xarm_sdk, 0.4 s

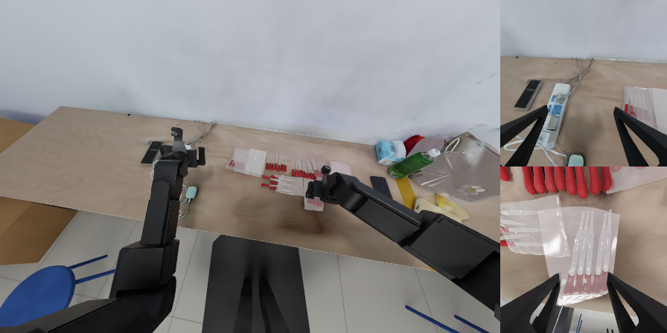R 405 -244 57, 3 14 -99, -19 -97 -14, 67. L 552 274 197, 84 9 -54, 3 -99 -13, 99. Base. Camera 219 25 643, 50 1 -87, 1 -100 -1
right.set_servo_cartesian([404.5, -244.2, 57.0, -171.9, -0.2, -11.0])
right.set_gripper_position(570)
left.set_servo_cartesian([552.2, 274.2, 197.3, -166.5, -56.4, -9.6])
left.set_gripper_position(841)
base.move(0.0, 0.0, 0.0)

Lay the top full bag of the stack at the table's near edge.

right.set_servo_cartesian([362.4, -223.4, 58.9, -179.2, -5.2, -9.8])
right.set_gripper_position(520)
left.set_servo_cartesian([552.3, 274.1, 197.2, -166.6, -56.5, -9.4])
